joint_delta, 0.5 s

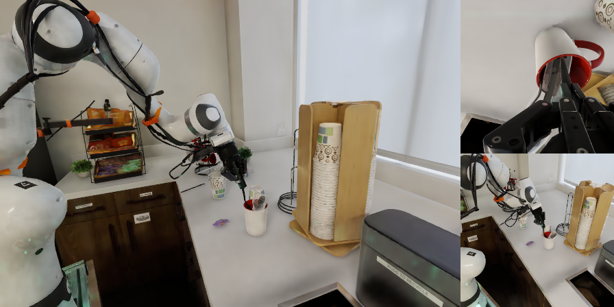R joints 35 11 -26 -122 -25 138 104, 601 45 186, 19 -32 -93, 96 26 11, 8. Camera 135 -560 521, 55 79 -27, 81 -58 -6

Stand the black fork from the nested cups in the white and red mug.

R496524499501498528511492
